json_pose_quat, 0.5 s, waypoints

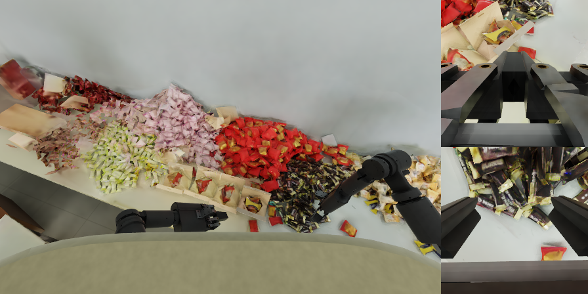R 406 -396 104, 3 5 -100, 71 -70 -1, 69. L 371 -14 153, 25 -72 -64, -94 -33 0, 0. Base. Camera 119 -1 865, 64 -1 -77, 0 -100 1
{"right": {"position": [0.406, -0.396, 0.104], "rotation": [0.016, -0.923, -0.384, -0.025], "gripper": 0.069}, "left": {"position": [0.371, -0.014, 0.153], "rotation": [0.244, 0.738, -0.525, 0.346], "gripper": 0.000}, "base": [0.000, 0.000, 0.000]}

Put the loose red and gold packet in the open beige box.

{"right": {"position": [0.371, -0.539, 0.067], "rotation": [0.002, -0.937, -0.348, -0.001], "gripper": 0.077}, "base": [0.000, 0.000, -0.001]}
